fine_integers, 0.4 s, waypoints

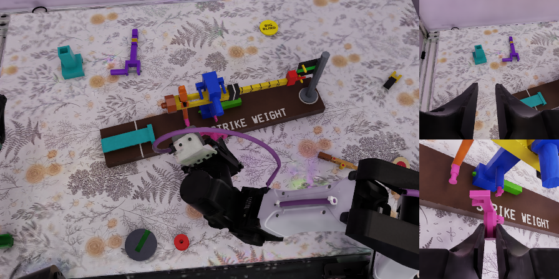R 282 -12 82, 96 10 -26, 22 -83 51, 13. L 265 321 332, 98 -11 -16, -11 -99 1, 20. Camera -47 19 813, 42 -2 -91, -7 -100 -1
28212,-1249,8245,21678,7446,17147,1347,26504,32126,33235,23279,-1278,19853,1990

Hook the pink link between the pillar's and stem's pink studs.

30010,-592,9457,21198,7012,17404,0,26255,32393,33787,23510,-1104,19835,2064
